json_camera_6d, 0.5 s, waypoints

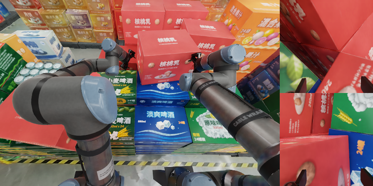R 328 -163 716, -8 -5 99, 7 100 6, 87. L -64 -243 880, 35 6 93, 51 -85 -14, 87. Camera 1671, 2 -56 -83
{"right": {"position": [0.328, -0.163, 0.716], "rotation": [0.994, -0.077, 0.081, 0.072, 0.996, 0.061], "gripper": 0.087}, "left": {"position": [-0.064, -0.243, 0.880], "rotation": [-0.783, -0.528, 0.328, 0.511, -0.847, -0.144], "gripper": 0.087}}

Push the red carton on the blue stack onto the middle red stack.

{"right": {"position": [0.327, -0.163, 0.716], "rotation": [0.994, -0.078, 0.082, 0.073, 0.995, 0.061], "gripper": 0.088}, "left": {"position": [-0.044, -0.090, 0.782], "rotation": [-0.946, -0.283, 0.158, 0.275, -0.959, -0.074], "gripper": 0.087}}
